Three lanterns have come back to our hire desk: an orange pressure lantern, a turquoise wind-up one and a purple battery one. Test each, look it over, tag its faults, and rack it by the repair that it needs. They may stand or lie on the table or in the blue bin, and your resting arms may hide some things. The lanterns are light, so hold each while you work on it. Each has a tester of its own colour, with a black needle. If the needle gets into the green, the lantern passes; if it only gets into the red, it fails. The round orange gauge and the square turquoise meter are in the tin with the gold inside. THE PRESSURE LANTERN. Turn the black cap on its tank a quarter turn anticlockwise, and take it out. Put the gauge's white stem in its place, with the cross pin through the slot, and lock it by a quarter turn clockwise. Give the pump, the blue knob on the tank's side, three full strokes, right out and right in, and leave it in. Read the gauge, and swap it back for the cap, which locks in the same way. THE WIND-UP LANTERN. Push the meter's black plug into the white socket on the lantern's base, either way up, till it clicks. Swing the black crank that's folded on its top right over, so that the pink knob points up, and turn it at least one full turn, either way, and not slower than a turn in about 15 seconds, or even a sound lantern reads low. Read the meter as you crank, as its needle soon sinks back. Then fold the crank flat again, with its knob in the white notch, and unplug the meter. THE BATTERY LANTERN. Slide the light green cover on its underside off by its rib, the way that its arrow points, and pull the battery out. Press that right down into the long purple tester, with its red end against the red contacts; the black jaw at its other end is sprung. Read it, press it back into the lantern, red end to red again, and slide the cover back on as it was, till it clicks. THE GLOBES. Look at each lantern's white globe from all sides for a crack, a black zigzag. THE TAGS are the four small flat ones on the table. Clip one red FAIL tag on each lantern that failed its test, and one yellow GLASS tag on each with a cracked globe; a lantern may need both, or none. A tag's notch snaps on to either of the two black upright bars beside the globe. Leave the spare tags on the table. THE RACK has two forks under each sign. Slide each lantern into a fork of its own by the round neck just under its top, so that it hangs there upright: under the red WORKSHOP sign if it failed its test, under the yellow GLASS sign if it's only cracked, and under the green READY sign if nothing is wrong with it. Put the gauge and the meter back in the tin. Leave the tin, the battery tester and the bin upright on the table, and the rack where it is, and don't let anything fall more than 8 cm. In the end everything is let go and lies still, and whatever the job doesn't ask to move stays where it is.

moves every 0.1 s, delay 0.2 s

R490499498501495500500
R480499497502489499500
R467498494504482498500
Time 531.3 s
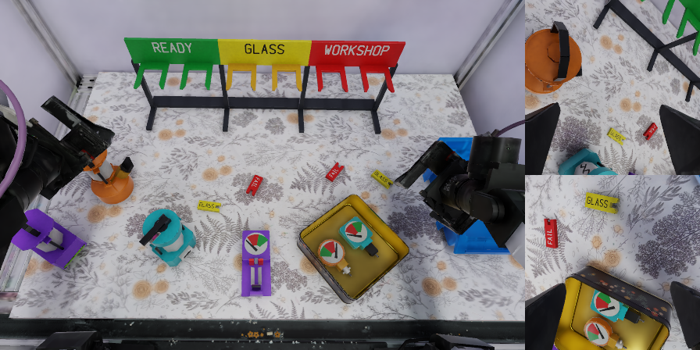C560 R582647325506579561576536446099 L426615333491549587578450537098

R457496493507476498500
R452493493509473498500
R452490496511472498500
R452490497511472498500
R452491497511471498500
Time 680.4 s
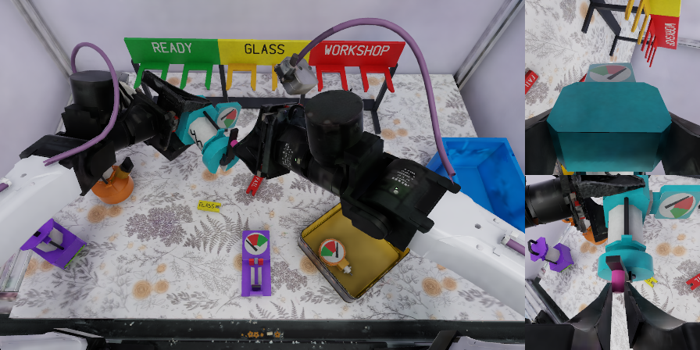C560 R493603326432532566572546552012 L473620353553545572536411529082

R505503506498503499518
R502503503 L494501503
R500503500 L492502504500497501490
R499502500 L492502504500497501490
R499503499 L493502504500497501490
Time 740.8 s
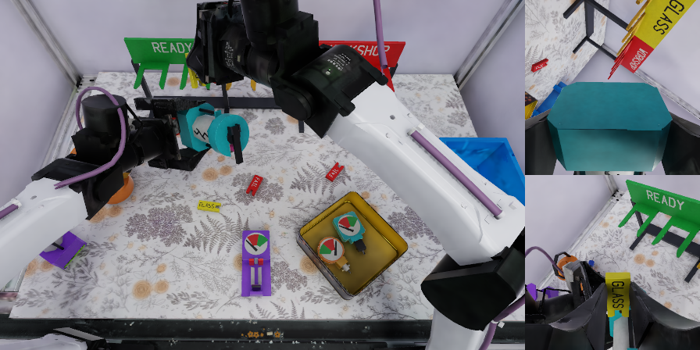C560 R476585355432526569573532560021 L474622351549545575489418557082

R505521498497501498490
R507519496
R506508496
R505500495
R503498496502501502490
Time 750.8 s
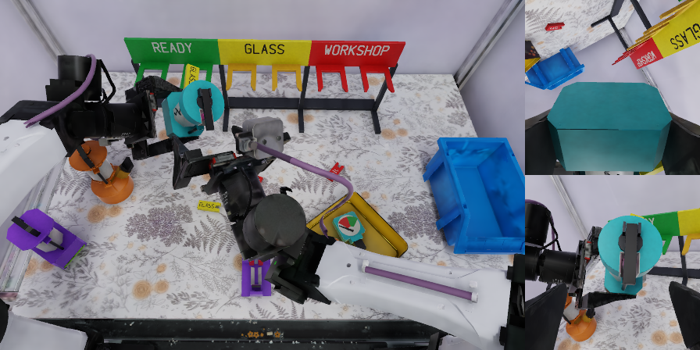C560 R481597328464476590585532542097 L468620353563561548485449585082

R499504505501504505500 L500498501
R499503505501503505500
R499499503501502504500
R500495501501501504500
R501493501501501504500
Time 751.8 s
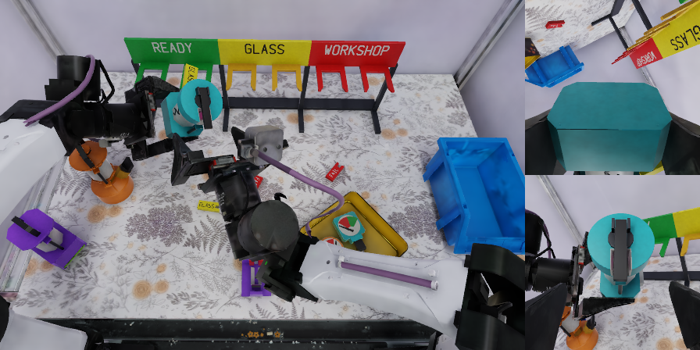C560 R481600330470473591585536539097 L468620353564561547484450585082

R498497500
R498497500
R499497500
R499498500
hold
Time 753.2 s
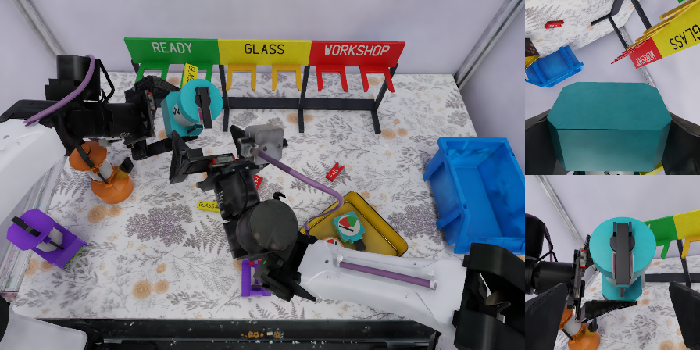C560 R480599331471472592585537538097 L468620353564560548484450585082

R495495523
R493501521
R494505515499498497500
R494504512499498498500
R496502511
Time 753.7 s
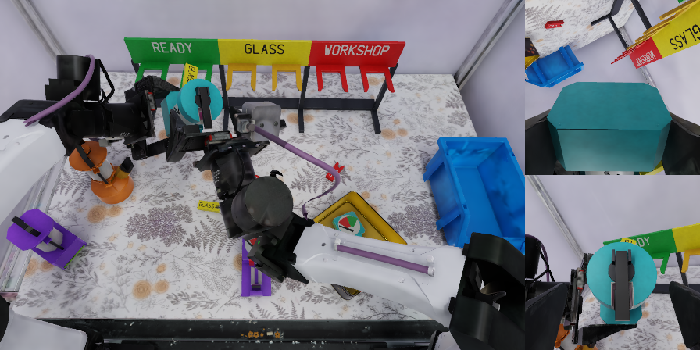C560 R480594337473471592585537537097 L468620353564560548484450585082

R496500512
R497500513
R497501513
R497502513
R497503510
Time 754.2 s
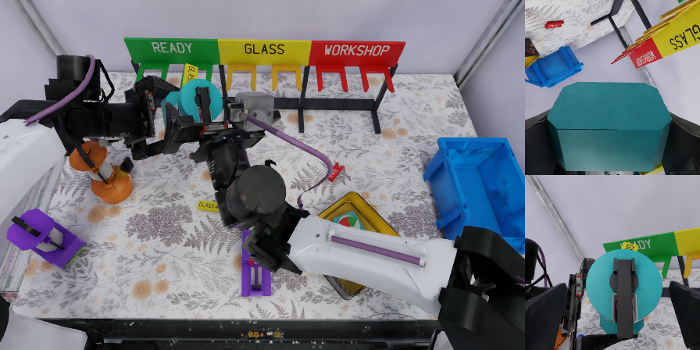C560 R478594340472471592586536537097 L468620353564560548484450585082

R498503507
R499503505
R500503504
R500503504
R500502504
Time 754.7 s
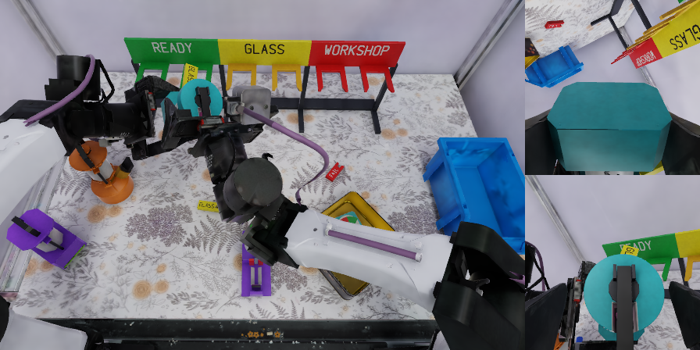C560 R477594342472471592586536537097 L468620353564560548484450585082

R500501503
hold
hold
hold
hold
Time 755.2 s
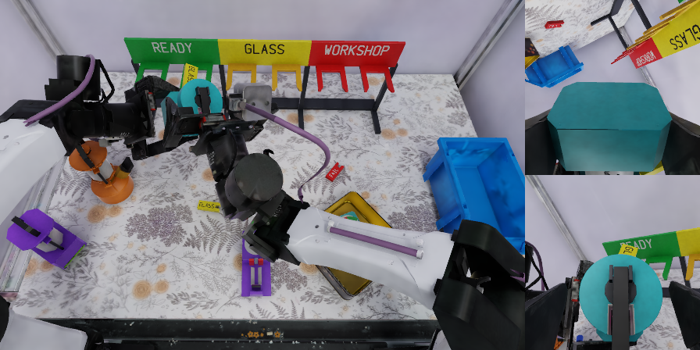C560 R477594343471472591585536538097 L468620353564560548484450585082

hold
R501500500500500500460
R501500500500500500460
R501500500500500500460
R500500499500500500460
R500500499500500500460
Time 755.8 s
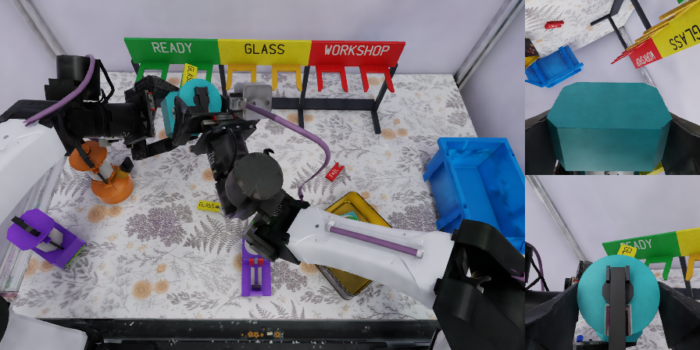C560 R477594343471472592585536538070 L468620353564560548484450585082

R500500499500500500460
hold
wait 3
L500500500500500501518
L500500500500500501518
L500500500500500500517
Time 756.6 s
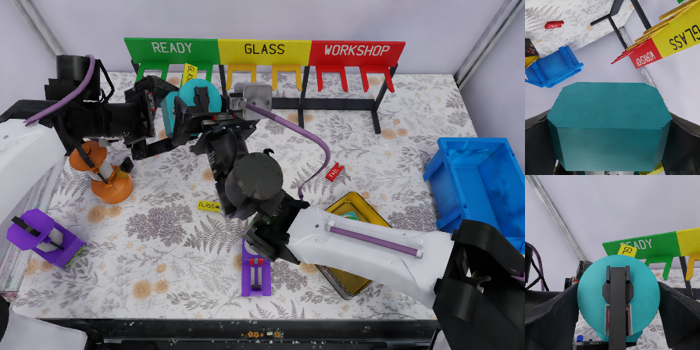C560 R477594343471472592585536538070 L468620353564560548484450585082

R501496499
R502493499502500503490
R502492499502500503490 L500502499
R502492499502500503490 L500502498
R502493498502500503490 L499500498
R502493499502500503490 L498500497
R502495499 L497498496
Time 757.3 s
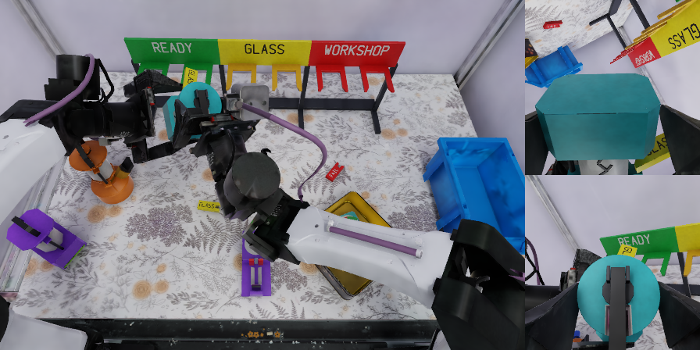C560 R477596344470474592586535538070 L468620353564560548484449584098

R502497500 L496497495
L495496494
L494495493
R507507503497500495490 L494493492
R515511506495501491490 L494490491
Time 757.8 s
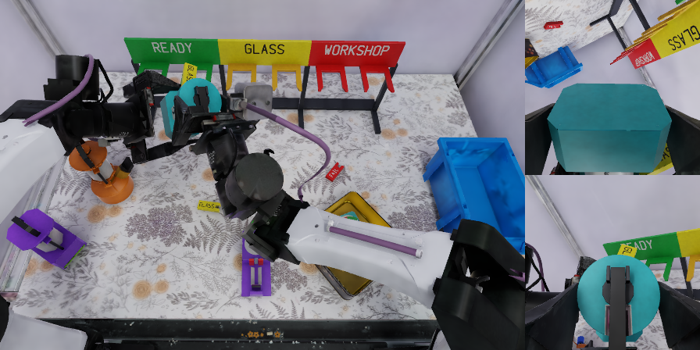C560 R477594343471472591585537538070 L467620353563560548483450585098

R525518511491502485490 L494488490
R535517515489502481490 L494486489
R540516515487502480490 L493483489502502500500
R541519514485502479490 L492480490503502501500
R538524513483502478490 L493480488503502500500
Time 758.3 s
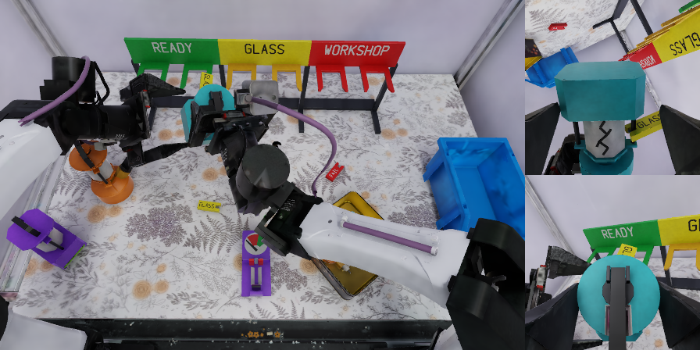C560 R484601348471482594590529533070 L465621352563562547483452586098

R537530512481501478490 L493482487502502500500
R537532512479502478490 L493484485
R538528513479503480490 L493484486
R539520514480504483490 L493484486
R539513514481505486490 L494483486
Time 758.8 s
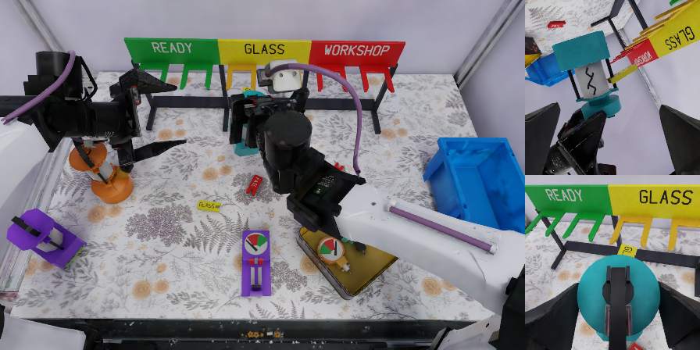C560 R499612354474510596596511525070 L462617351563562548483451586098

R529507509486504490490 L496485487
R528512511487507491490 L496485487
R526519515487509491490 L496485487
R525521517488510492490 L495485488
R517522521496513496490 L494484487
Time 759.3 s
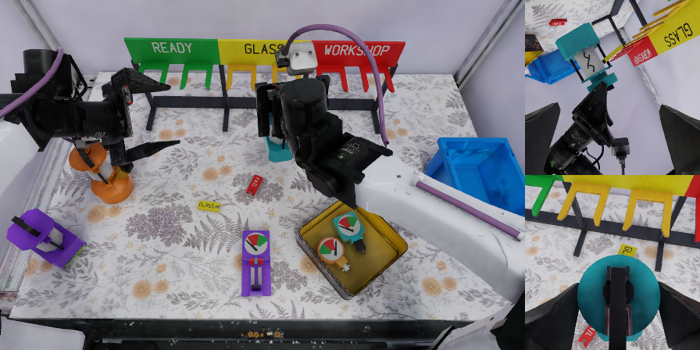C560 R512618360482531593598501519070 L460615349563562547483451586098

R513521523503516499490 L494484487
R507512517506514501490 L496485487
R506504520507513502490 L498487488
R505498519506510502490 L499488489
R505496519506509502490 L499488489
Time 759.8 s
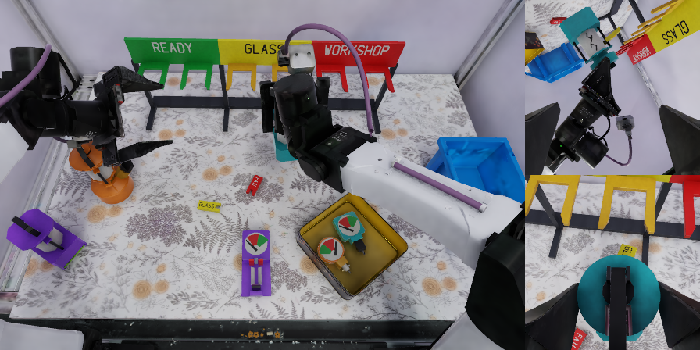C560 R516626367493535593600498508070 L458613348563562548483451586098

R504495519505508501490 L498488490
R504491518505507502490 L498488490
R504486517505507502490 L499488491
R506484517506507502490 L499488491
R507486518505507502490 L499488491
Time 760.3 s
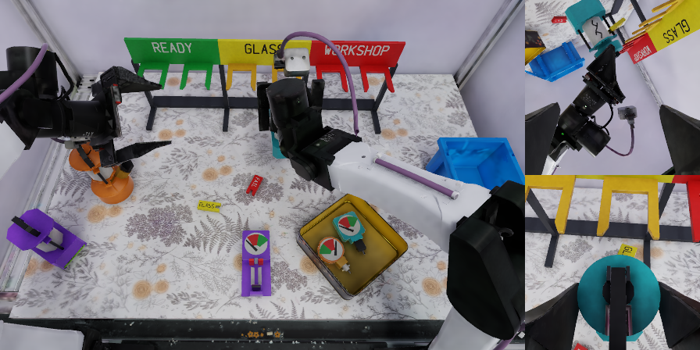C560 R515629371496532595600498505070 L457613347563562547483452586098

R507489517505507501490 L499488491
R507490514504507501490 L499489491
R507490510503506500490 L500489491
R506489508503506500490 L500489491
R506488507503506500490 L500489491
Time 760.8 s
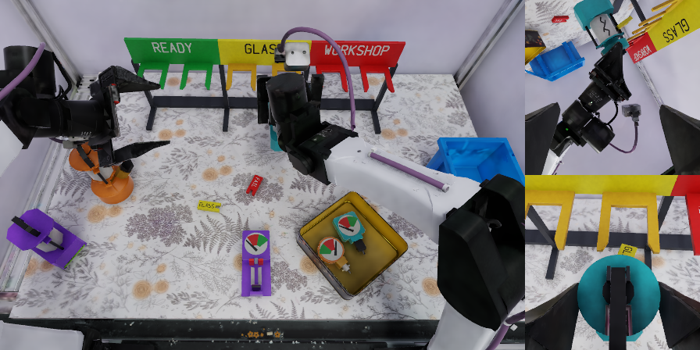C560 R515629375497530595600500503070 L457612347563562547483452586098

R506488507503505500490 L500490492
R507490506502505500490 L501493495
R506492505502504500490 L501498498
R505496503501504500490 L500503500
R504500501 L500503501
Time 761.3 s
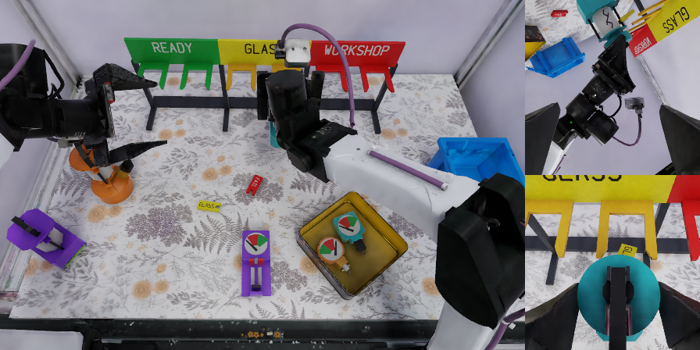C560 R515626376499527596600500500070 L457609345564560548484449585098

R502502500 L500503501
R500503500 L500503502
R499502499 L500503502
L500503502
L500503502
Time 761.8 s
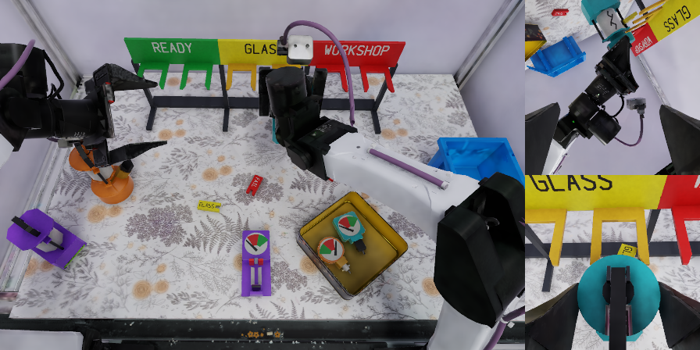C560 R516626377502527596600500498070 L457609344564560548484450585098

L500503501
L500503501
L500503501
L500503501
L500503501
L500503501
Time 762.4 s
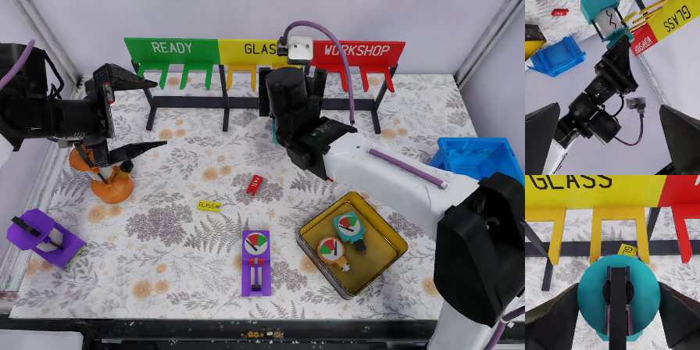C560 R516626377502527596600500497070 L457609344564560548484450585098

R500499503 L500503501
R500499506 L500503501
R501498509 L500502501
R502499510500499501490 L500502501
R502501508
R500502508
R498502509
R497501510
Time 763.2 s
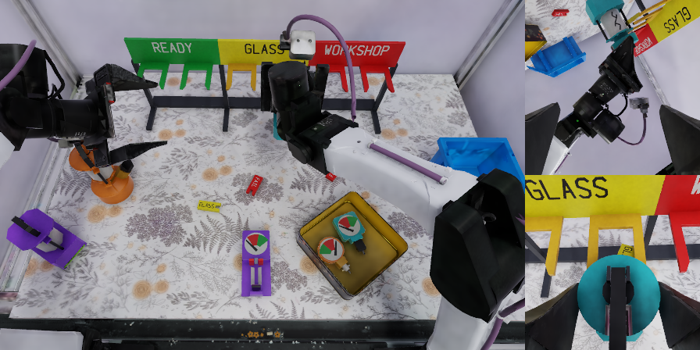C560 R518625380503527596600501496070 L457609345564561547484450585098

R498504508
R499507505
R499509503
R498510502
R498511502
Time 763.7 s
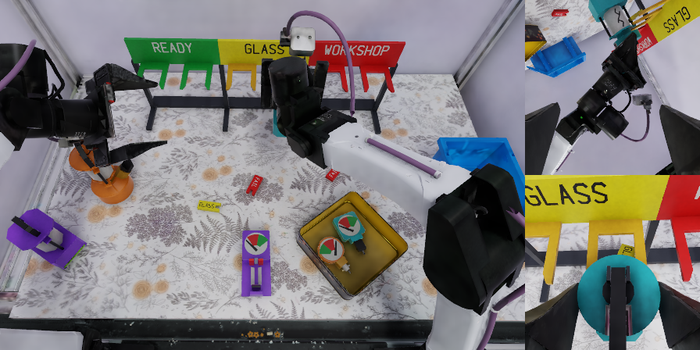C560 R517626382503527596600501496070 L457609345564560548484450585098

R498510502
R499510503
R499511502
R500510503
R500509503
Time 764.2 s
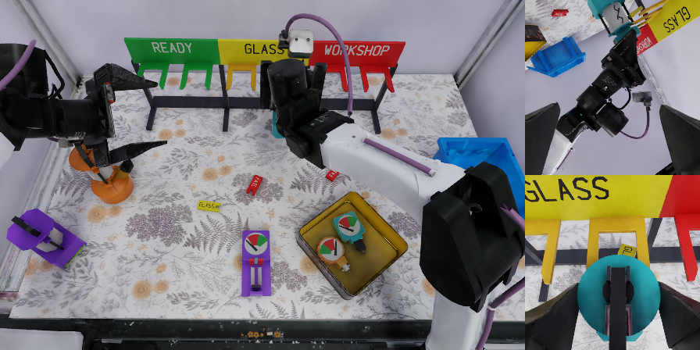C560 R517628383503528596600501497070 L457609345564560548484450585098

R500507505
R500504506
R499503509
R499502511
R499503510
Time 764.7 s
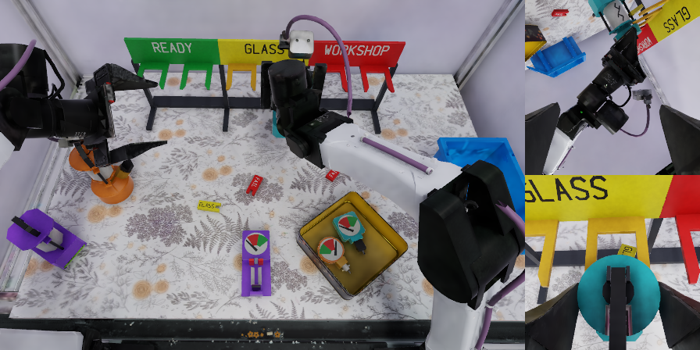C560 R517629384503527596600501497070 L457609345564560548484450585098

R499503509
R499503509
R499503509
R499503509
R500503509
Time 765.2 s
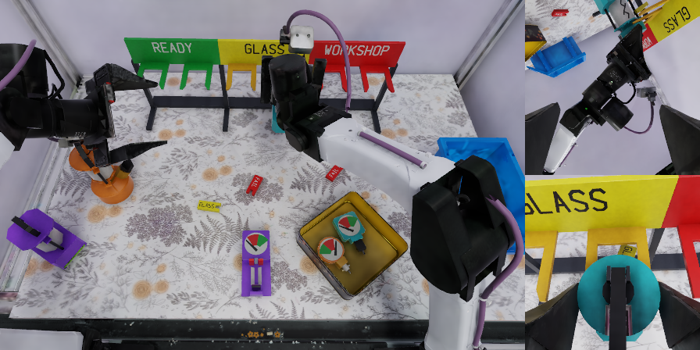C560 R517628388503527596600502496070 L457609345564560548484450585098

R499503508
R499503508
R499503509
R499503508
R500503509
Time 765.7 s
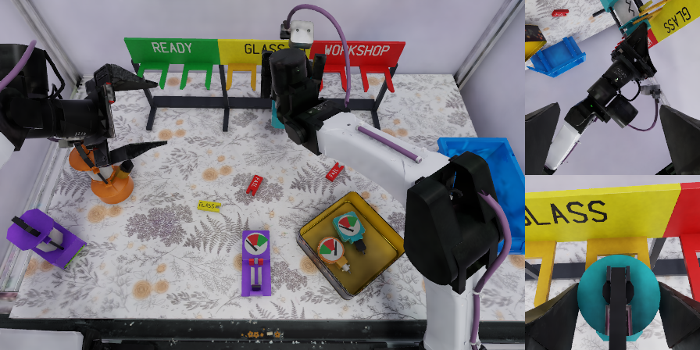C560 R517628391503527596600503496070 L457609345564561547484450585098

R500503509
R500503508
R500503509499498498490
R499503508499498498490
R499503508499498498490
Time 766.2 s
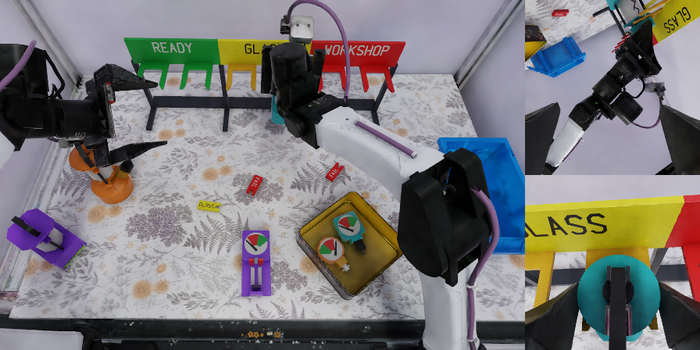C560 R517628394503527596600503496070 L457609345564561547484450585098

R499504506499498498490
R499503503499498498490
R500503501499498498490
R499503501499498498490
R499503501499498498490
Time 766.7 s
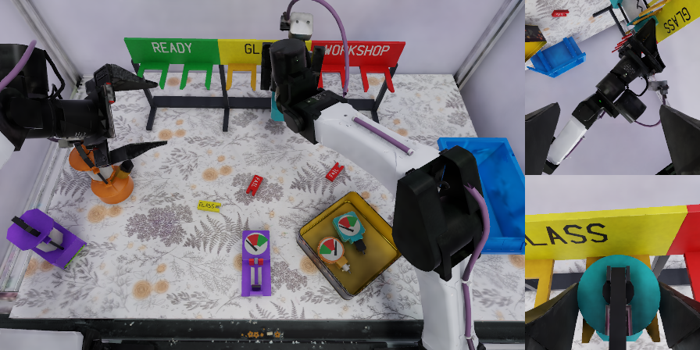C560 R517628396503527596600503496070 L457609345564561547484450585098

R500503501499498498490
R500503500499498498490
R500503500
R500503500
R500503500
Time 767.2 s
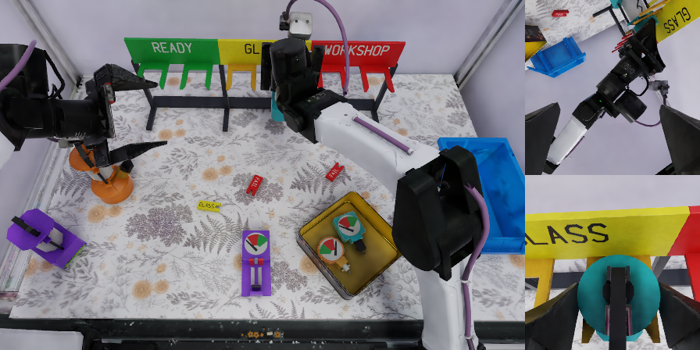C560 R517628396502527596600502497070 L457609345564561547484450585098

R500503500
R500503500
R501503500
R501502500
R500502500
R500502500
R500503500
R501502500
R500502500
R500502500
R500502500
R500502500
R500502500
R500502500
R500502500
R501502500500500500520
R500502499500500500520
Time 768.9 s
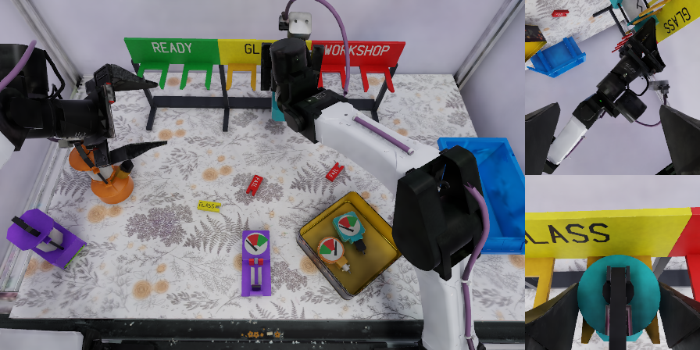C560 R517629397502527596600502498070 L457609345564561547484450585098

R500502499500500500520
hold
hold
hold
hold
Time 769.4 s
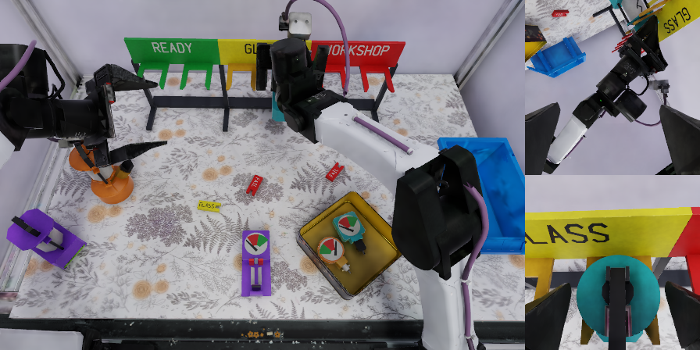C560 R517629397502527596600502498089 L457609345564561547484450585098

R501502498 L498500500503503503500
R501502497 L496499500506506506500
R501502496 L493499499511511510500
R500499495 L490497499514515513500
R500495495 L488493499517517515500
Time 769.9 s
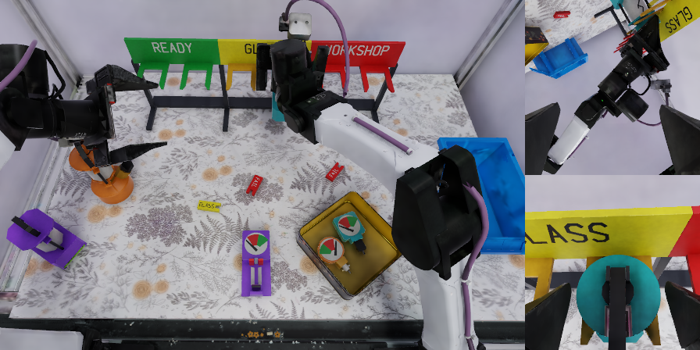C560 R517630397502527596600502498089 L457610345564561547487448585098

R500492495 L488489498520519515500
R500490494 L488491496520520515500
R500487494 L488492495520521515500
R500484494 L488492496519522515500
R501481494503501501500 L489491495520523515500
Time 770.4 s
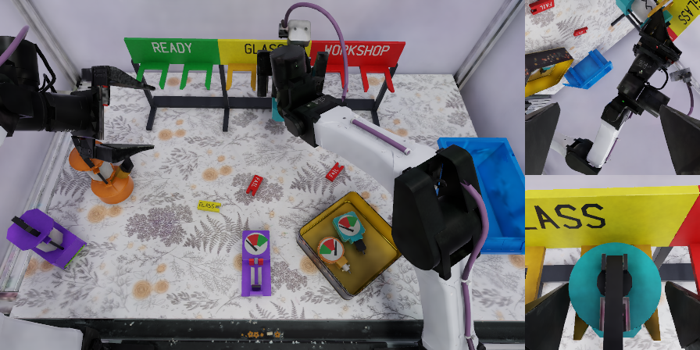C560 R518633396502530595600500498089 L452611345562563546511435575098

R501479493503501501500 L489491494520523514500
R501477492503501501500 L488492493520523514500
R500475491504500502500 L487491494520523513500
R500473490504500502500 L487491495520524513500
R499471490504500502500 L487491495520524512500
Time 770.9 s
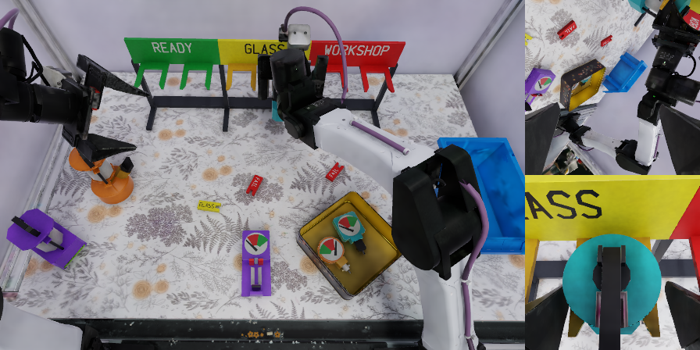C560 R519635395503531595600499497089 L446612344560566545541426554098

R498469490505500503500 L488491495520524512500
R497470490505500503500 L487491494520524511500
R497473489504500502500 L487490495520524511500
R496473489504500502500 L487490496520524511500
R497473489504501502500 L487491496520524511500
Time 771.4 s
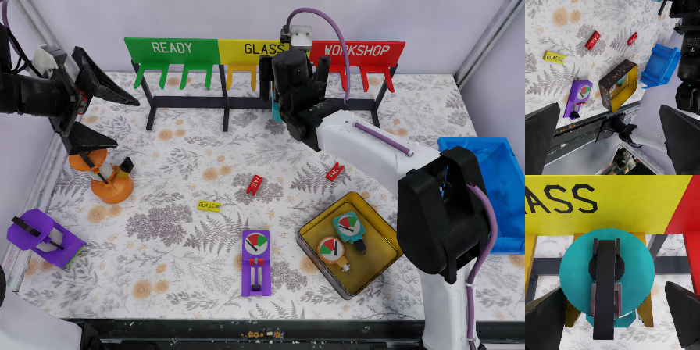C560 R519634393503531595600499497089 L441612344560567543561426530098

R497473488504501502500 L487491496520524511500
R497472488504501503500 L487491496520524510500
R498473488504500503500 L487491497521524510500
R498473488504500503500 L487491497521525510500
R498473488504501503500 L487491497521525510500
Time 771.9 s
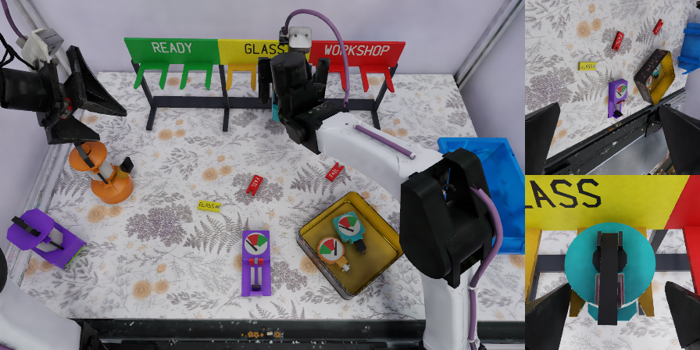C560 R519634391503531595600498497089 L434612344560568542575434500098

R497473488504501503500 L487490498521525509500
R497473487504501503500 L487491498521524509500
R497474486504500503500 L488492498520524509500
R498474487504500503500 L488492499521524508500
R498474488504501503500 L489491500521524508500
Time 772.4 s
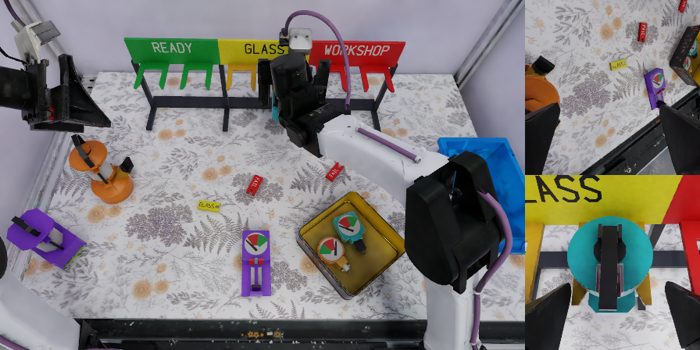C560 R519633389503531595600498498089 L427613345561568540579448468098

R497474488504501503500 L489491500521524508500
R497474488504501503500 L489491500521524508500
R497475487504501503500 L490492500521524508500
R498475487504501504500 L491493500521524507500
R498475487504501504500 L491496499521523507500
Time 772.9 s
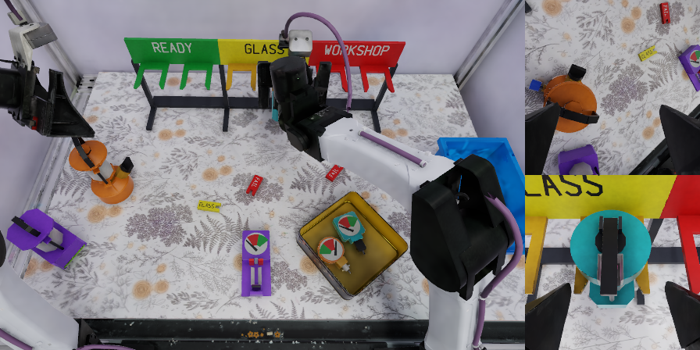C560 R518632386503531595600498498089 L421614345561569539573468440098

R498475487504500504500 L491498500522523507500
R498475489504500503500 L495502500519519505500
R498476490504501503500 L499505499514515502500
R498476492504501503500 L503505498510511500500
R498478492504501503500 L504498500511509499500
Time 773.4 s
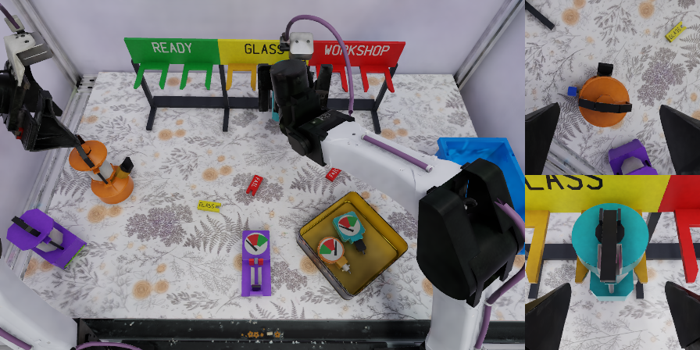C560 R519631384503531595600498498089 L415617346562568538560489420098

R498478492504500503500 L504496500510507499500
R498478492504500503500 L504494499510506498500
R498476492504500504500 L504493499510505498500
R497476493504500504500 L504490498510504498500
R497476493504500503500 L505485498509503498500
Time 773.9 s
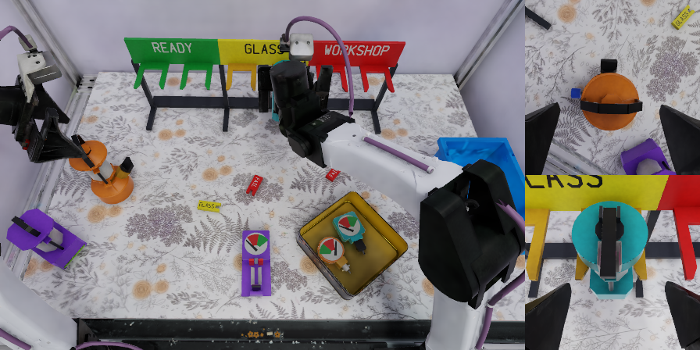C560 R519631383503531595600498498089 L414624346564568535553494415098

R497478493504500503500 L507481498509503498500
R497478494504500503500 L507479498508502497500
R497480494503501503500 L508480497507502497500
R499485497503501502500 L508481497506502497500
R500494499 L507483497505502497500
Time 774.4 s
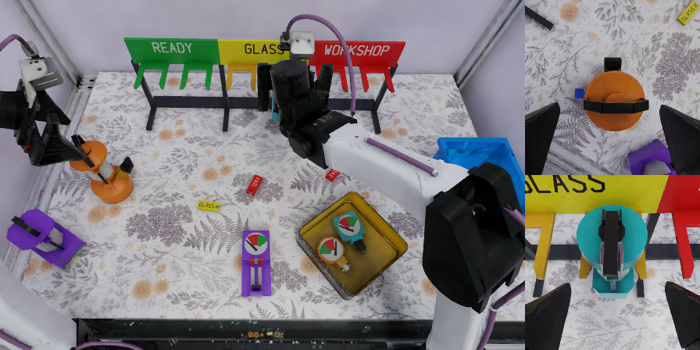C560 R518628382502529596600499498089 L413625346564568536551497414098

R501501501 L505488497503501497500
R501504502 L503494498
R500504502 L501498499
R500504502
R500504502
